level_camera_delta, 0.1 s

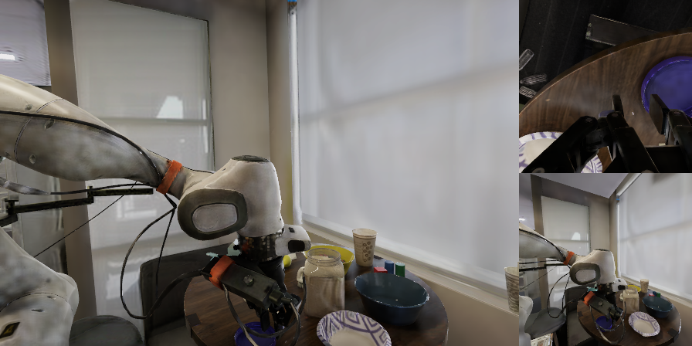R 16 342 484, 9 99 13, -76 -2 65, 32. Camera 418, 0 6 100, 100 3 0

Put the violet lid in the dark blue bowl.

R496488513501493498499
